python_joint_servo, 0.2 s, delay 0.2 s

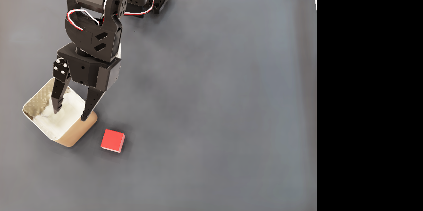R joints 19 -29 39 33 -88, 231 -86 114, 69 -24 -69, 33 94 0, 33. Camera 334 28 551, -24 1 -97, 0 100 1
arm.servo_j([0.326, -0.504, 0.686, 0.582, -1.541])
arm.gripper.move(0.033)

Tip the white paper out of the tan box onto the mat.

arm.servo_j([0.335, -0.309, 0.671, 0.448, -1.539])
arm.gripper.move(0.032)
